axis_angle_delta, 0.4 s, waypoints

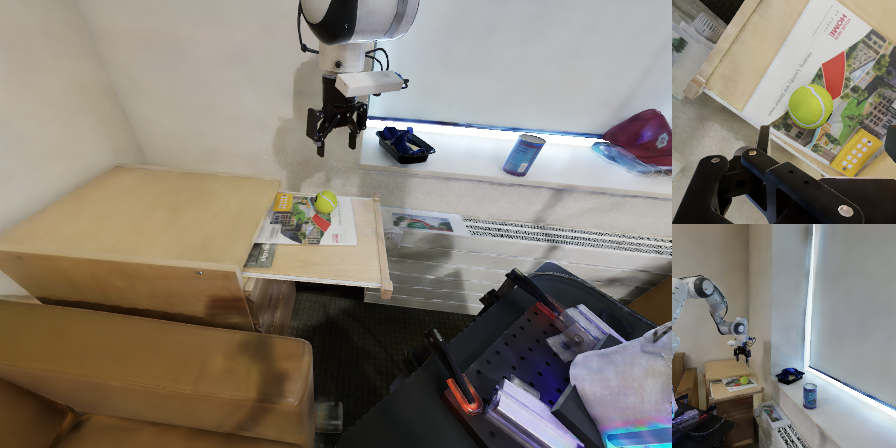R 607 32 155, -1 -1 -100, -3 100 -1, 89. Camera 138 358 408, 62 -45 -64, -54 -84 6

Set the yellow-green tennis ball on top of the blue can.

position: 2.9 0.7 -13.4; rotation: 0.30 -0.52 -0.80 1.9
